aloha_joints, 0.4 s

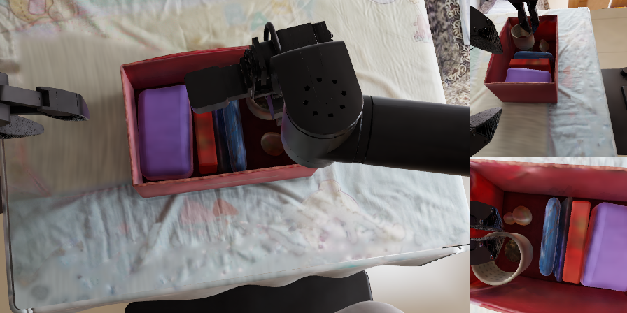R joints -63 -25 83 -101 24 68 83, 440 -78 105, 2 -1 -100, 99 10 2, 6. L joints -64 59 -58 -80 -13 -73 -64, 423 213 252, -1 -50 -87, 2 87 -50, 75. Camera 200 24 1014, 19 -3 -98, -14 -99 0
[-1.109, 1.029, -1.019, -1.401, -0.222, -1.268, -1.122, 0.82, -1.102, -0.437, 1.457, -1.758, 0.416, 1.193, 1.451, 0.06]

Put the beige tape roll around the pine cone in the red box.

[-1.109, 1.029, -1.019, -1.401, -0.222, -1.268, -1.122, 0.83, -1.018, -0.409, 1.439, -1.659, 0.404, 1.126, 1.363, 0.00]
